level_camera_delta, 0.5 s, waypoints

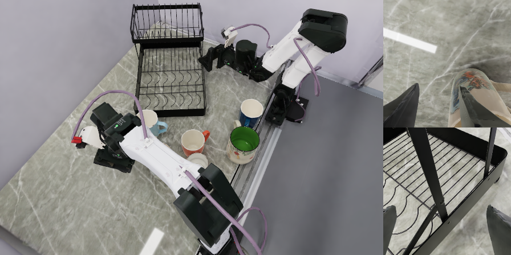R 63 725 774, -71 9 70, 70 11 70, 87. L -211 696 283, -44 90 4, 15 3 99, 41. Camera 862, -1 86 51, 100 1 0

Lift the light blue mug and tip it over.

R500500500 L506503666493578479499
